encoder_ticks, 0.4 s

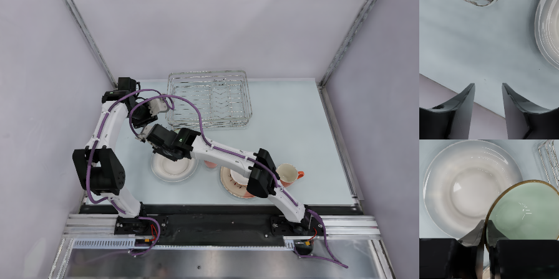R joints 67 132 131 -54 15 -6, 253 182 154, 45 40 -80, 87 -42 27, 4. L joints 1 98 89 -59 13 71, 389 310 176, 39 -22 -89, -89 -34 -30, 37. Camera -176 11 955, 52 2 -86, 1 -100 -2
2811,3551,3535,1428,2216,1981,4,2059,3160,3063,1377,2196,2860,37

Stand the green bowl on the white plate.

2855,3564,3437,1561,2216,1943,0,2059,3160,3063,1377,2196,2860,37
